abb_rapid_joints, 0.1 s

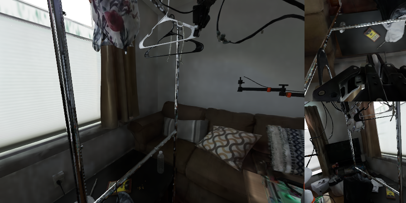R joints -24 -17 10 -76 6 74 -3, 428 -49 1019, 25 -3 -97, 14 99 0, 6. Camera 271 507 807, 58 -79 -17, -81 -59 -1
MoveAbsJ [-23.7,-16.7,10.5,-76.2,5.5,74.3,-3.3], vmax, fine, tool0;
g_MoveTo 6.1;

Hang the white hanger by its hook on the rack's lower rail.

MoveAbsJ [-23.7,-13.5,11.0,-71.3,4.7,71.3,-2.4], vmax, fine, tool0;
g_MoveTo 0.0;
